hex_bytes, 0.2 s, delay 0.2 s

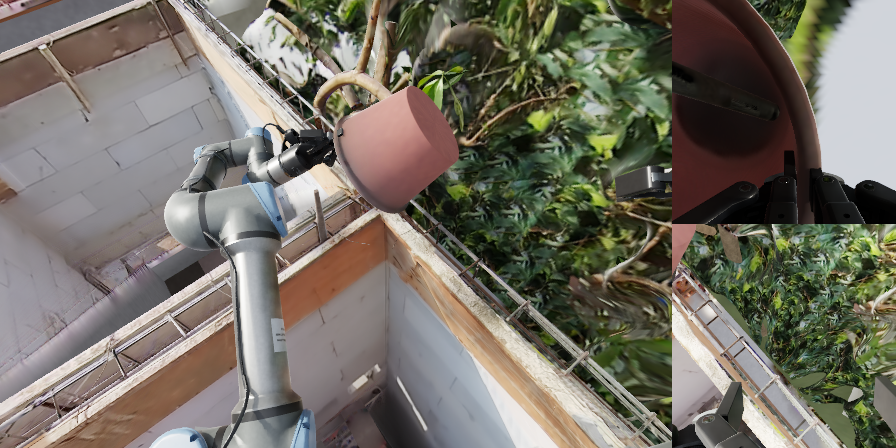R 393 447 331, 6 89 46, 100 -2 -9, 88. L -54 632 707, 85 -52 0, -52 -85 2, 9. Camera 857, -8 82 57, 99 10 0

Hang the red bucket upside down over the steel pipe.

8008008008008008000008017EF7EB800800800FFD
